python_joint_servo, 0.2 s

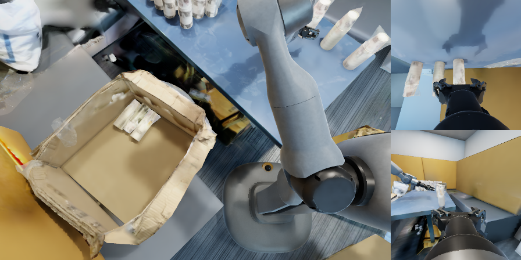R joints -93 70 101 118 29 -29 -75, 305 -441 444, 89 39 -25, 41 -91 2, 103. L joints 117 68 -50 -96 56 27 -10, 635 4 393, 59 -69 -41, 76 64 1, 98. Camera -23 470 1091, 28 0 -96, -1 -100 0
right.servo_j([-1.618, 1.228, 1.754, 2.056, 0.498, -0.498, -1.304])
right.gripper.move(0.103)
left.servo_j([2.043, 1.188, -0.877, -1.677, 0.982, 0.470, -0.177])
left.gripper.move(0.098)

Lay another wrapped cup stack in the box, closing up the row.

left.servo_j([2.122, 1.207, -0.935, -1.594, 0.990, 0.450, -0.167])
left.gripper.move(0.084)
